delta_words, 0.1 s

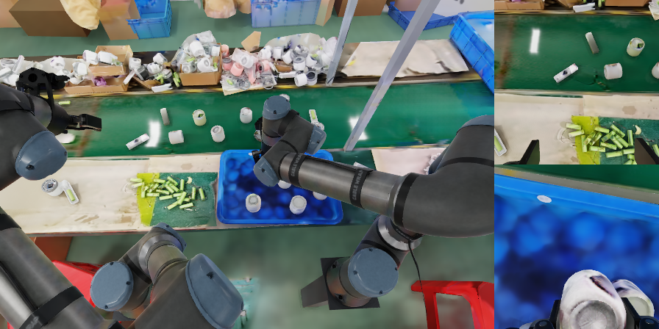R 71 854 514, 0 100 0, 98 0 20, 57. L -456 549 447, -3 88 48, 100 0 6, 88. Camera 975, -2 86 51, 100 2 0

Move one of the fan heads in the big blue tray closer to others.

R right 103 away 5 cw 22 close 18
